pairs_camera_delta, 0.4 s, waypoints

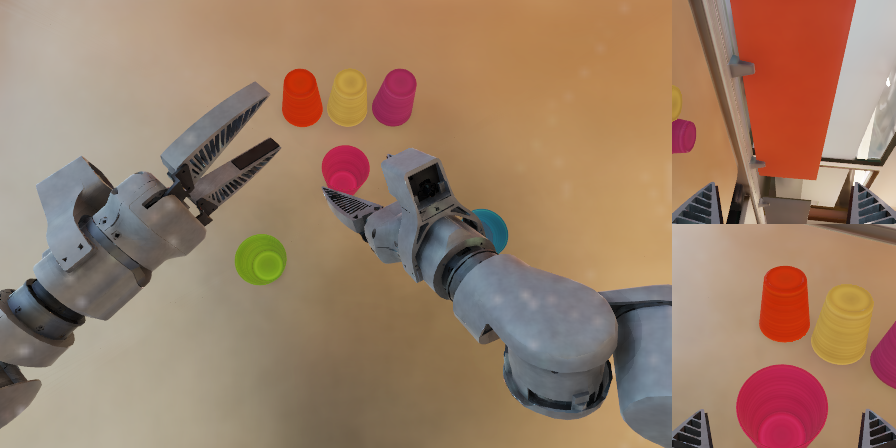R 36 -66 537, -35 -45 82, 88 -45 13, 96. L -80 -104 394, 68 -69 26, 3 -33 -95, 85. Camera 626, 4 -23 -97

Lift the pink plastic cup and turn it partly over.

R: position x=+1 y=+7 z=+2 rotation rx=-0.5 ry=-0.2 rz=+0.7 grip=+2 | L: position x=+0 y=+0 z=+0 rotation rx=+0.0 ry=-0.2 rz=+0.0 grip=-1
